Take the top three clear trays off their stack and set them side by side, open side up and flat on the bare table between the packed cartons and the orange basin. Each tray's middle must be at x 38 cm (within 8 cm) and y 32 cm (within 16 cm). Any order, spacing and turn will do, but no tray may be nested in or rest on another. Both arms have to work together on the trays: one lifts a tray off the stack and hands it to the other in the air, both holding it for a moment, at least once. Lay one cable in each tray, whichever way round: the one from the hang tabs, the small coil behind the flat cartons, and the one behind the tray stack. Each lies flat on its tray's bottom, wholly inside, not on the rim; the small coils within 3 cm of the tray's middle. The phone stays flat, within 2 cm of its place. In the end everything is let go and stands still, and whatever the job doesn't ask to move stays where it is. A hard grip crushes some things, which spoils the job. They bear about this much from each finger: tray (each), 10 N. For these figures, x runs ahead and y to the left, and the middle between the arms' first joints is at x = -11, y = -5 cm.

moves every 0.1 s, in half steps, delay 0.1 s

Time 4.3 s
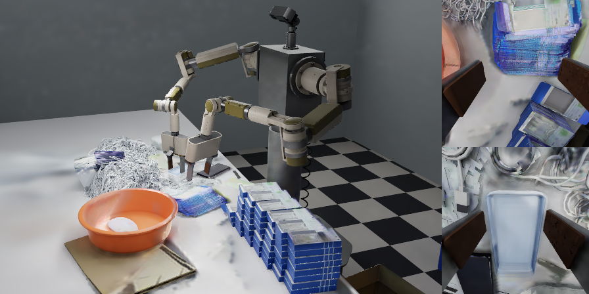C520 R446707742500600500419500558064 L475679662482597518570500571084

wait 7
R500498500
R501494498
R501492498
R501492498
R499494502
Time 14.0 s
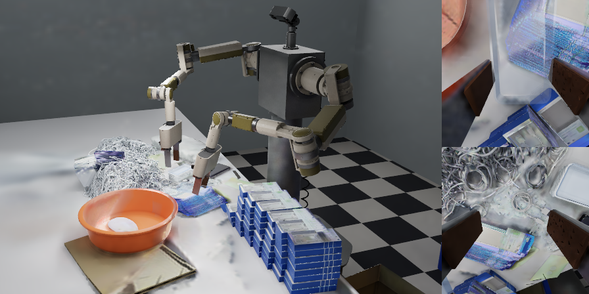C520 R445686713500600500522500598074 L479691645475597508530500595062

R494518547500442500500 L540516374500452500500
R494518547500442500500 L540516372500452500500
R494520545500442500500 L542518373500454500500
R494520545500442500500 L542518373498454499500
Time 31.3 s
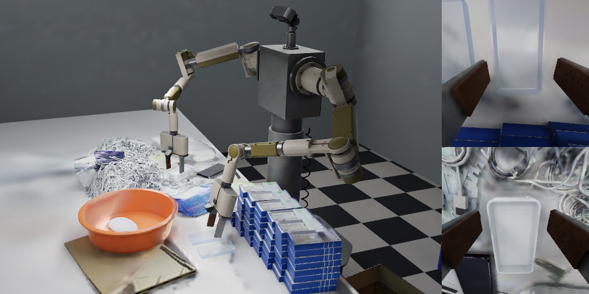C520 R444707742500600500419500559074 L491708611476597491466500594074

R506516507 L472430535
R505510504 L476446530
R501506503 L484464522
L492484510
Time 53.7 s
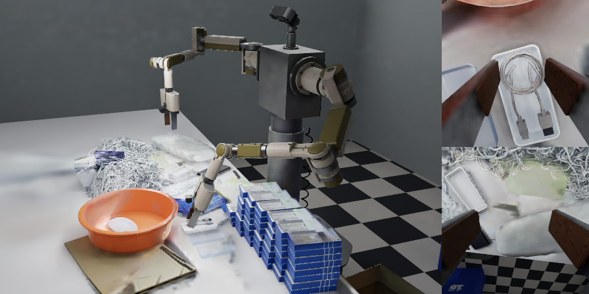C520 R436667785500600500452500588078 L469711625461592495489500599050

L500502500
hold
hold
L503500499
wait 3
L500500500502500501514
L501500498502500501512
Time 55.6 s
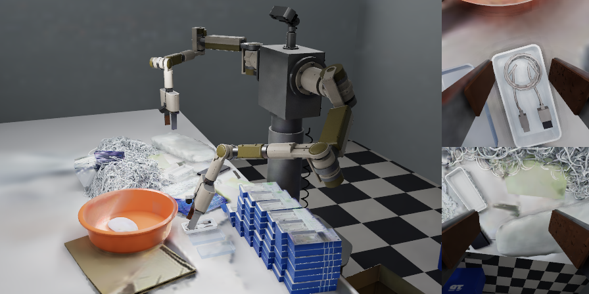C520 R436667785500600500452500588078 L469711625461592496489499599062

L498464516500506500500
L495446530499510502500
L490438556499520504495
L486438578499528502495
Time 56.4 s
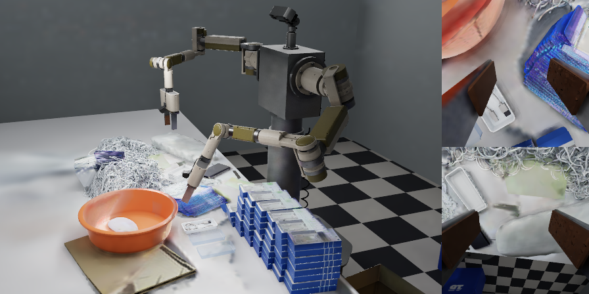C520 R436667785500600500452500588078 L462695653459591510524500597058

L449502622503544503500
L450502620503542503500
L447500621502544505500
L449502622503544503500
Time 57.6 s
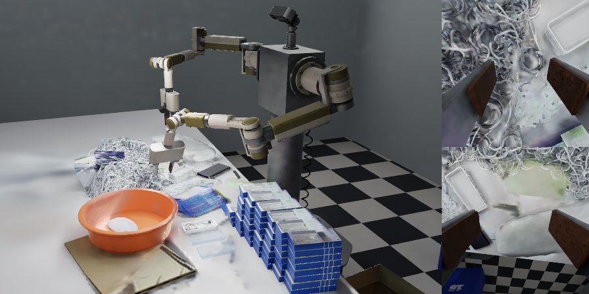C520 R436667785500600500452500588078 L431701722481587545592501538058

L491532535502510501500
L498522516
L501512504
hold
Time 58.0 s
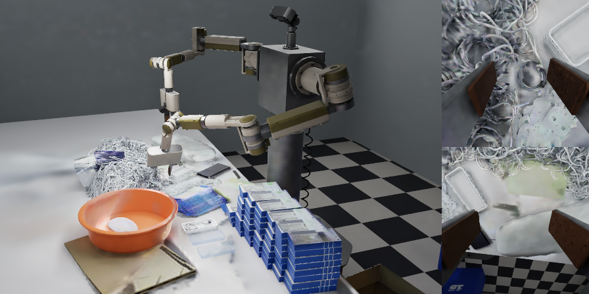C520 R436667785500600500452500588078 L430706726483587547594500535058

hold
hold
L500502500500500500495
L500504500500500500495
L500510500501500498492
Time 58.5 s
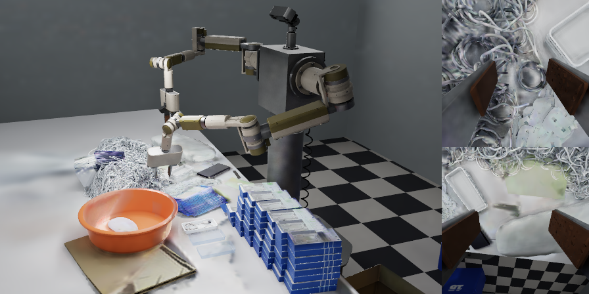C520 R436667785500600500452500588078 L430706726483587547594500535055

L500514500501500498492
L501516503500500500492
L501518503500500500492
L501520503500500500492
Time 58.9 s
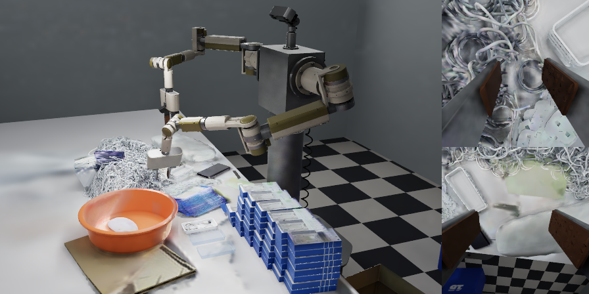C520 R436667785500600500452500588078 L430710726483587547594500535043

L500520500500500500492
L500520500500500500492
L500520500500500500492
L502516501500500500492
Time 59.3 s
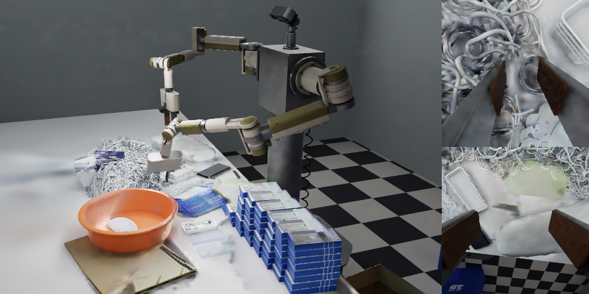C520 R436667785500600500452500588078 L430714726483587547594500534032

L502510501500500500494
L500504500
hold
hold
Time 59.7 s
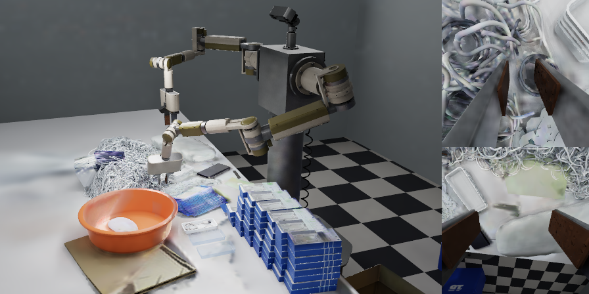C520 R436667785500600500452500588078 L430715726483587547594500534027

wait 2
L500500500500500500495
L500500500500500500495
L500500500500500500492
L500500500500500500492
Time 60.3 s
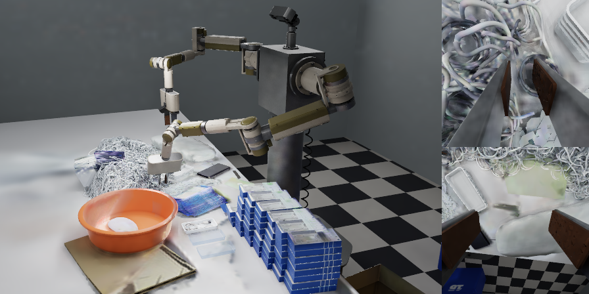C520 R436667785500600500452500588078 L430715726483587547594500534020

L500500500500500500492
L500500500500500500492
L500500500500500500494
L500500500500500500495
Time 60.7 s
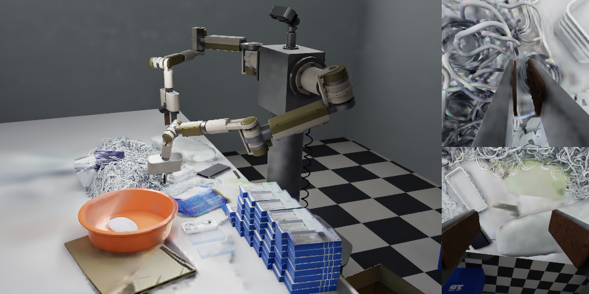C520 R436667785500600500452500588078 L430715726483587547594500534011

L500500500500500500495
L500500500500500500495
L500500500500500500506
hold
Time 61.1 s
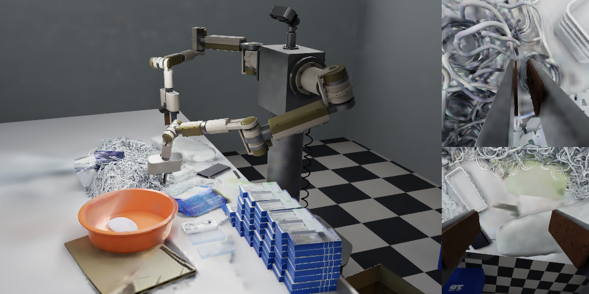C520 R436667785500600500452500588078 L430715726483587547594500534011

hold
hold
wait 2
L501494498
L501490496
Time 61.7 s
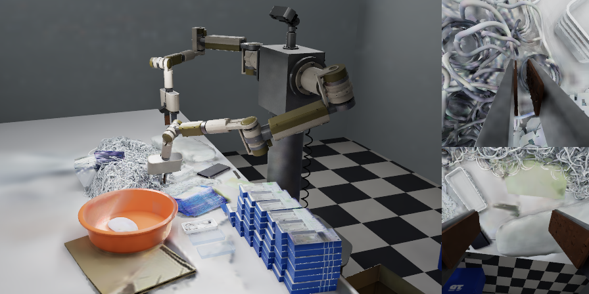C520 R436667785500600500452500588078 L431715727483587547594500534011

L503474491
L504462484
L506450479
L509442476
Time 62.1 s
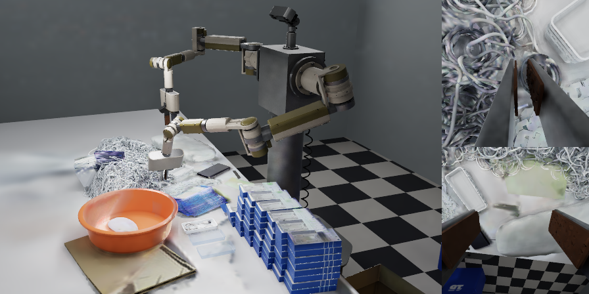C520 R436667785500600500452500588078 L432708725483586547594500534011

L506454477
L502470482
L501486492
L501496498
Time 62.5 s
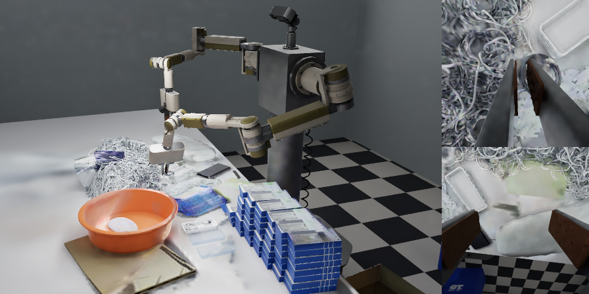C520 R436667785500600500452500588078 L433701721483587547594500534011

hold
hold
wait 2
L505492485
L510486472500498500500
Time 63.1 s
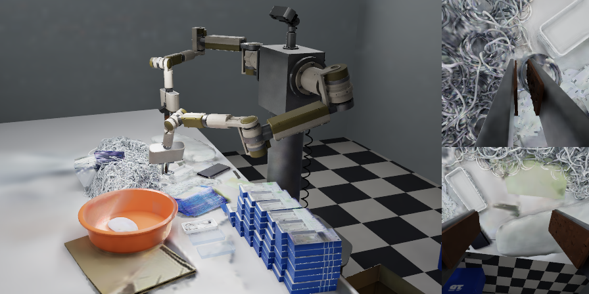C520 R436667785500600500452500588078 L434700721483586547594500534011

L523478438500496500500
L534472412500494500500
L539482387500492500500
L544492380500492500500
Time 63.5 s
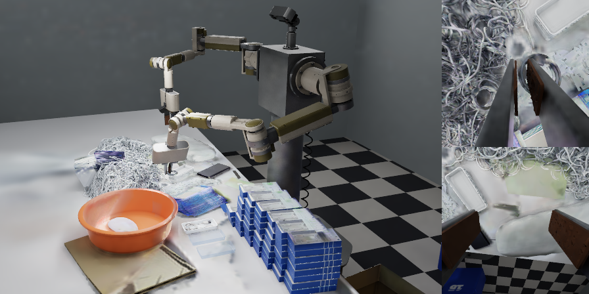C520 R436667785500600500452500588078 L441695705482586547593500537011

L546500374500490500500
L549502373500490500500
L549504371500490500500
L547504372500488500500
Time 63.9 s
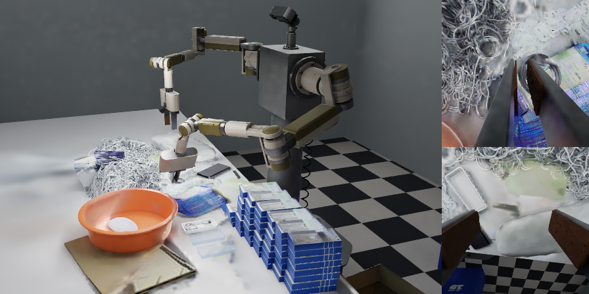C520 R436667785500600500452500588078 L450695679478586545590500543011

L549504373498488499500
L549504373498490499500
L549504373500490500500
L549504373500490500500
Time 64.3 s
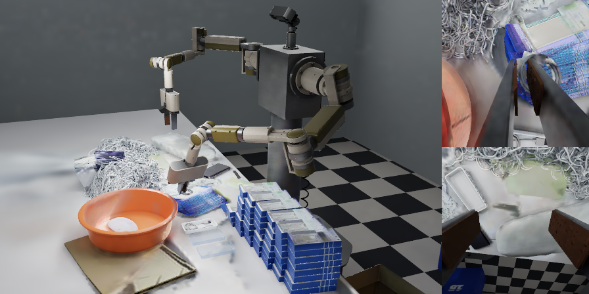C520 R436667785500600500452500588078 L460695654475587543587500550011

L549502373500490500500
L548502375500490500500
L549506377500490500500
L548508379500490500500
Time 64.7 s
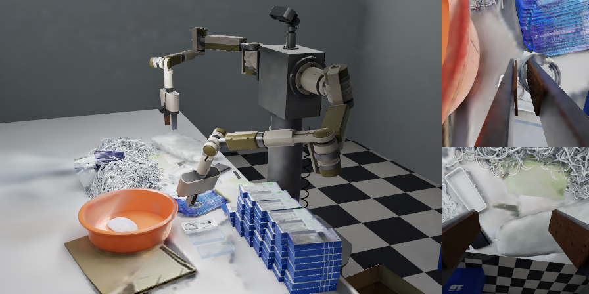C520 R436667785500600500452500588078 L471696628472586542583500555011

L542524390500492500500
L538540403
L528550429
L519554447
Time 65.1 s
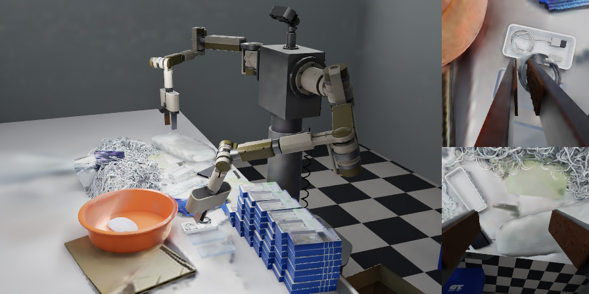C520 R436667785500600500452500588078 L478703608471586541581500558011

L511540474
L506524489
L501510498
hold
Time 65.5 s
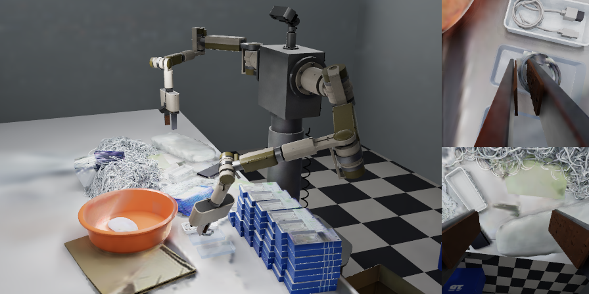C520 R436667785500600500452500588078 L480709604471587541581500558011

hold
hold
L500504500
L500506500
L501512503
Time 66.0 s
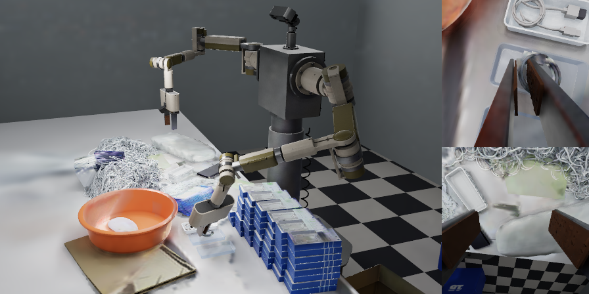C520 R436667785500600500452500588078 L480710604471587541581500558011

L501516503
L499518502
L500518500
L500512500
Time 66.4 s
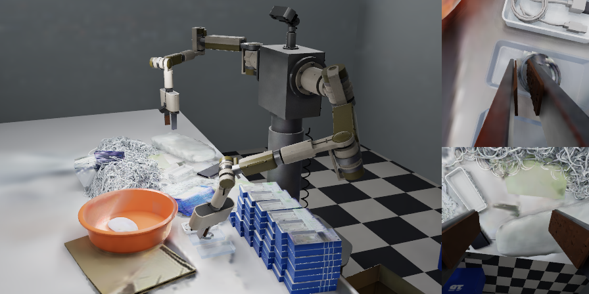C520 R436667785500600500452500588078 L480713605471586541581500558011

L499508502
L499504502
hold
hold
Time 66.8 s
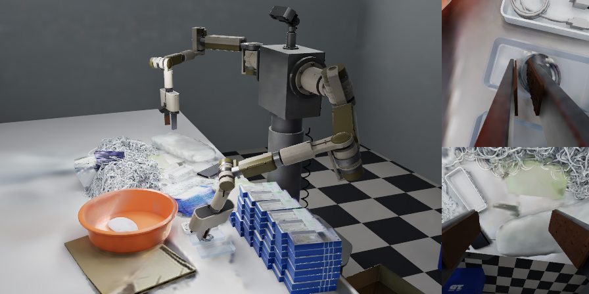C520 R436667785500600500452500588078 L480714605471586541581500558011

hold
L500500500500500500514
L500500500500500500512
hold
hold
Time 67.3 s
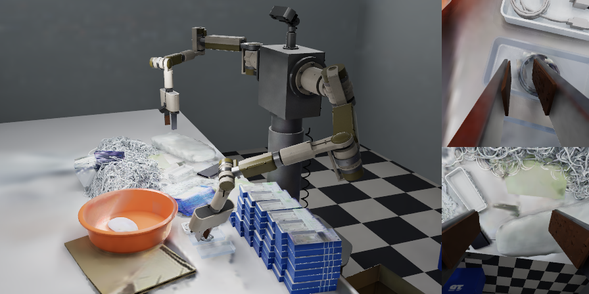C520 R436667785500600500452500588078 L480714605471586541581500558023

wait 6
L500492500
L500484500
L496462511498498499500
L492442521496496499500
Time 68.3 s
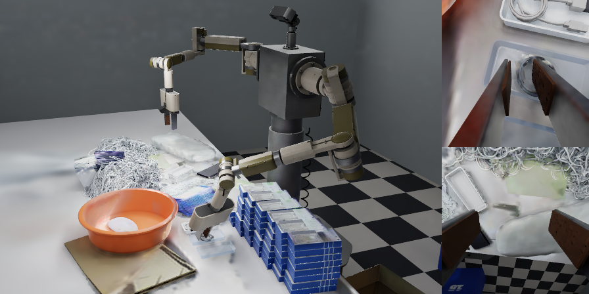C520 R436667785500600500452500588078 L480711606471587540581500559023

L486428544494494498532
L480424561493492495532
L470442583490494492513
L461462596486494491500
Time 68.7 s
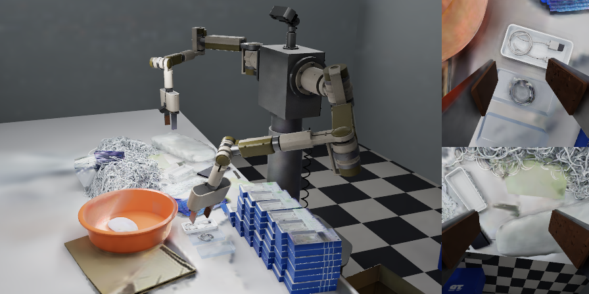C520 R436667785500600500452500588078 L476697618473590534577499564055

L454482613483496487500
L452494621482498485500
L448498626483498487500
L448498626483494487500
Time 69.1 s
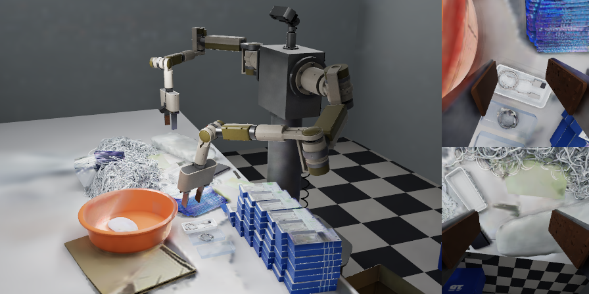C520 R436667785500600500452500588078 L466695641482596521574499567055

L443502622489486490500
L435502619494480493500
L433504614495476496500
L430506615497472497500
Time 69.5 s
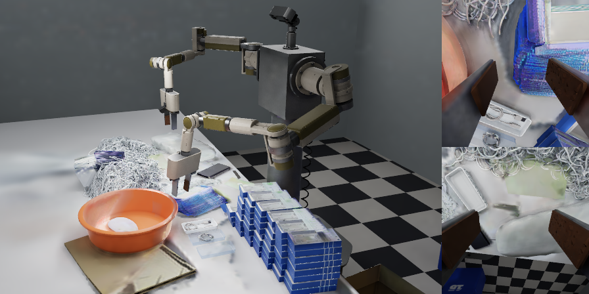C520 R436667785500600500452500588078 L453696664485598512563500578055

L437514609497474497500
L443520605498478495500
L460530581498484495500
L474538561497490497500
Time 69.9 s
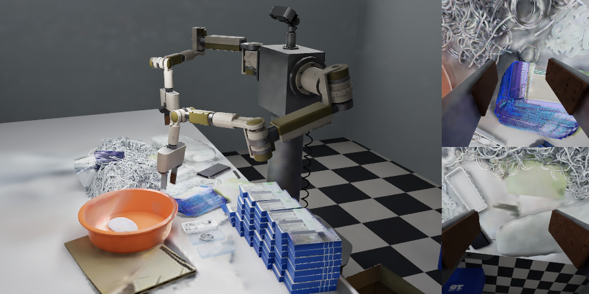C520 R436667785500600500452500588078 L441700684486599507549500587055

L488532532
L496520516
L499510504
hold
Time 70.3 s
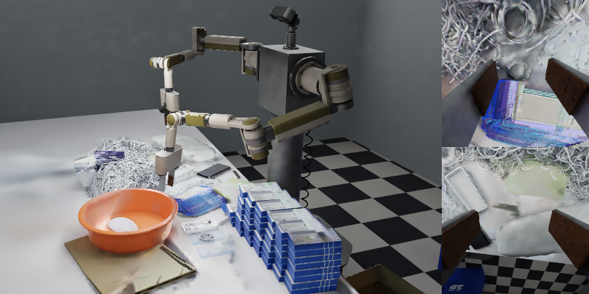C520 R436667785500600500452500588078 L439705687487599506546501589055

hold
hold
L503508499501508498500
L504514499501516498500
L505524498500520500500
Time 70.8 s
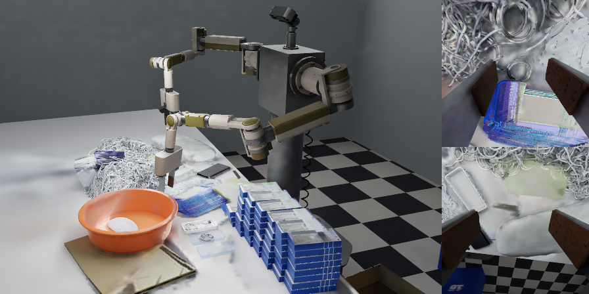C520 R436667785500600500452500588078 L439706687488599507552500586055

L506532496500524500500
L508532496500516500500
L505528498
L503526499
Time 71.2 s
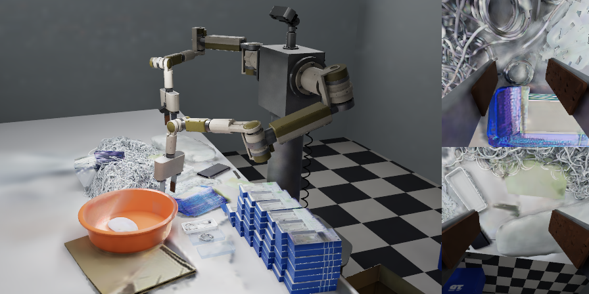C520 R436667785500600500452500588078 L441712687489599508561500579055

L503524499
L503516499
L503510499
L500504500
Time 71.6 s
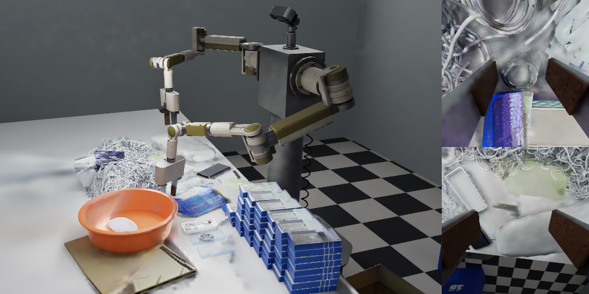C520 R436667785500600500452500588078 L441716687489599508561500579055

hold
hold
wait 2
L500500500500500500495
L500500500500500500495
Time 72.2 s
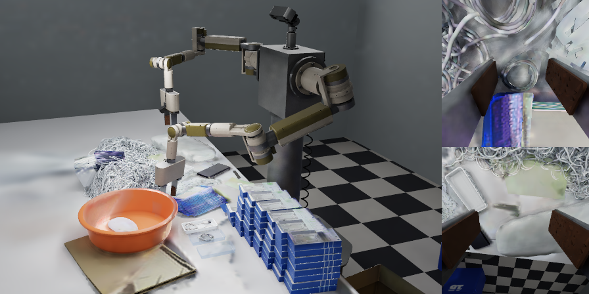C520 R436667785500600500452500588078 L441716687489599508561500579053

L500500500500500500492
L500500500500500500492
L500500500500500500492
L500500500500500500492
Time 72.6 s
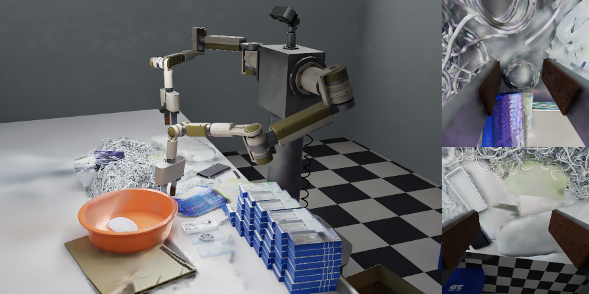C520 R436667785500600500452500588078 L441716687489599508561500579046

L500500500500500500495
L500500500500500500495
L500500500500500500506
hold
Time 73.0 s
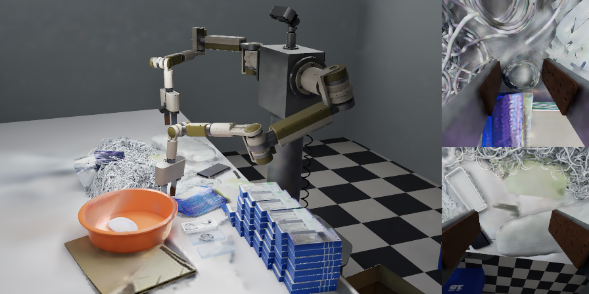C520 R436667785500600500452500588078 L441716687489599508561500579046

hold
hold
L497498501508500507500
L493496502513500516500
L492496499517498523500
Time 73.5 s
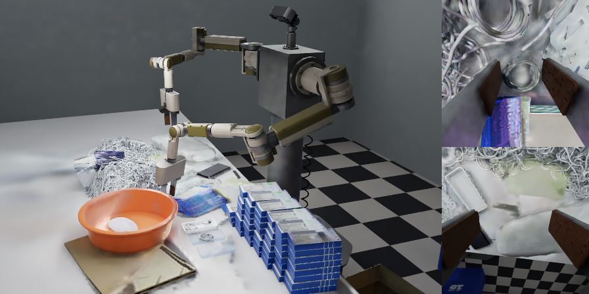C520 R436667785500600500452500588078 L440715688483598514562500579046

L491492507521500529500
L493484508510500512500
L491476507496498494500
L488452515487500484500
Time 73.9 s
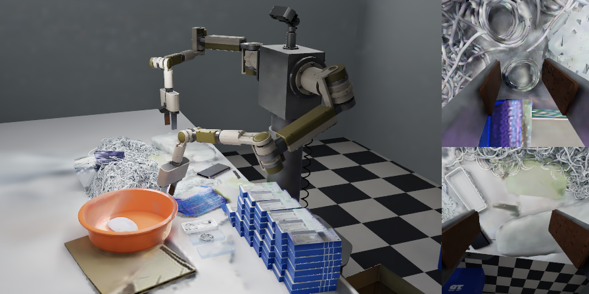C520 R436667785500600500452500588078 L438713689474594520561500579046

L492438510483502477500
L492442510485500482500
L495456509488500487500
L498478506495500492500
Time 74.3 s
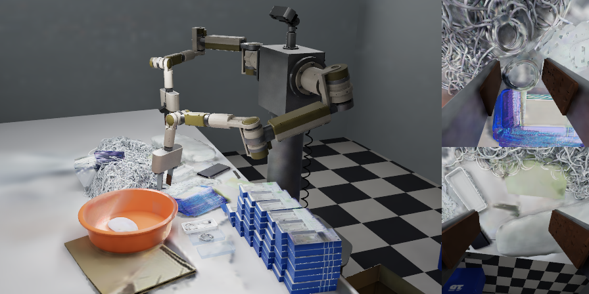C520 R436667785500600500452500588078 L438702690488599509561500579046

L498492506
hold
hold
hold
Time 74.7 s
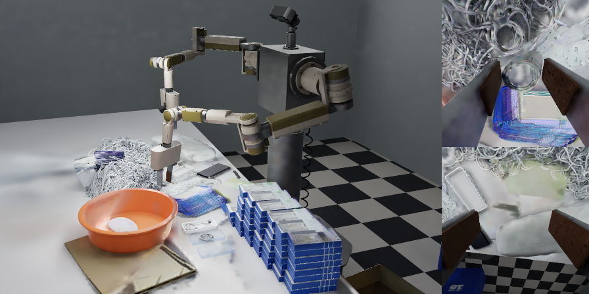C520 R436667785500600500452500588078 L437701691489599508561500579046

L507492488500502500500
L513486477500506500500
L528478446500510500500
L541470423500512500500
L553476402500514500500
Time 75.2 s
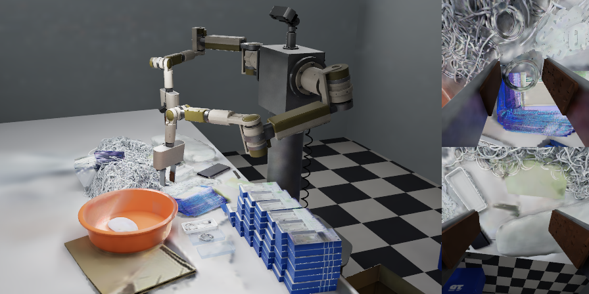C520 R436667785500600500452500588078 L443697682490599510566499575046

L563486397500516500500
L569496393500516500500
L570500391499516502500
L570502389500518500500
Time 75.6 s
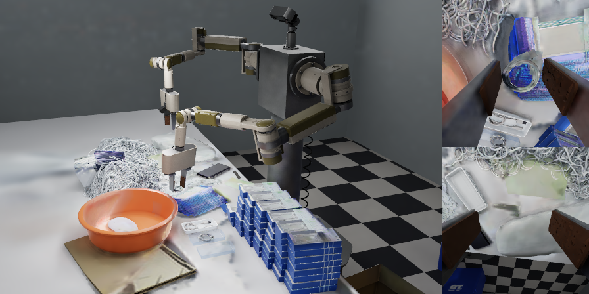C520 R436667785500600500452500588078 L457694661491599511576500565046

L568502389500520500500
L561502386498522499500
L558504383498524499500
L556504382500524500500
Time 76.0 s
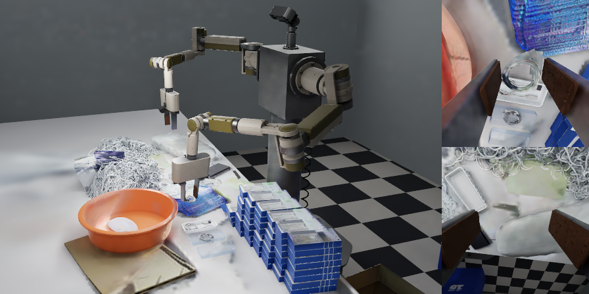C520 R436667785500600500452500588078 L470695638493599511586500550046

L556504382500526500500
L556504382500526500500
L555504384500526500500
L554510388500524500500
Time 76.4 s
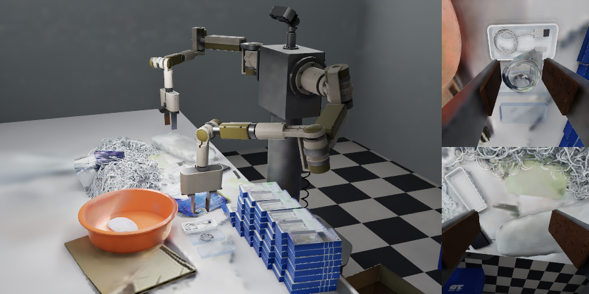C520 R436667785500600500452500588078 L482696614495599513595500530046

L551514391500520500500
L543530401500512500500
L536544413500506500500
L527552438
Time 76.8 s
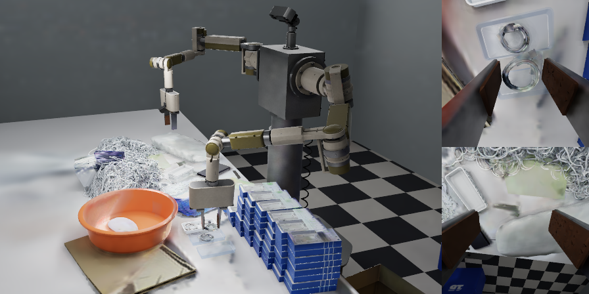C520 R436667785500600500452500588078 L491702593497599513598501519046

L518552456
L511538476
L507524492
L503512499
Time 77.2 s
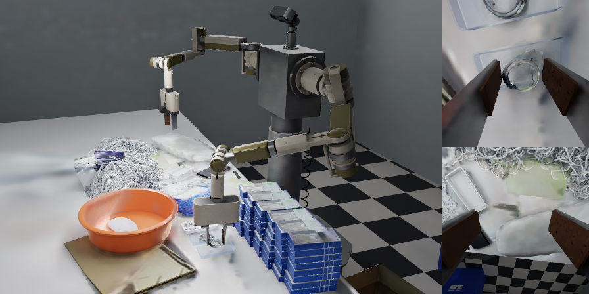C520 R436667785500600500452500588078 L493710587497599514598500519046

hold
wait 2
L499502502
L499506502
L500512500
